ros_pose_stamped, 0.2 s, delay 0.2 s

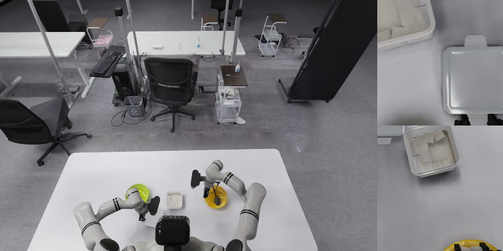R 369 -159 92, 1 8 -100, 99 -15 -1, 33. L 258 210 13, 0 0 -100, -98 18 0, 32. Camera -74 -48 1248, 65 -1 -76, 0 -100 1
right_pose: {position: {x: 0.3685, y: -0.1585, z: 0.0915}, orientation: {x: -0.759, y: -0.650, z: -0.028, w: 0.029}}
right_gripper: {position: 0.0327}
left_pose: {position: {x: 0.2585, y: 0.2104, z: 0.0130}, orientation: {x: -0.642, y: 0.767, z: 0.001, w: 0.001}}
left_gripper: {position: 0.0323}

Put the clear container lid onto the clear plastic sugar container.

right_pose: {position: {x: 0.3716, y: -0.1980, z: 0.0428}, orientation: {x: -0.685, y: -0.727, z: -0.027, w: 0.035}}
right_gripper: {position: 0.0272}
left_pose: {position: {x: 0.2585, y: 0.2103, z: 0.0130}, orientation: {x: -0.641, y: 0.767, z: 0.001, w: 0.001}}
left_gripper: {position: 0.0278}
